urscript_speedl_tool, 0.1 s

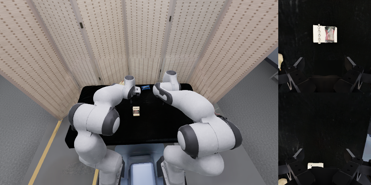R 222 834 588, 0 100 0, 9 0 -100, 85. L -68 914 620, 0 100 -1, 9 -1 -100, 85. Camera 1109, 1 78 63, 100 -1 0

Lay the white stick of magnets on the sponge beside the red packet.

speedl(in_tool([0.000, 0.000, 0.000, 0.00, 0.00, 0.00]), a=5) # right
rq_move(0) # right
speedl(in_tool([0.000, 0.000, 0.000, 0.00, 0.00, 0.00]), a=5) # left
rq_move(0) # left
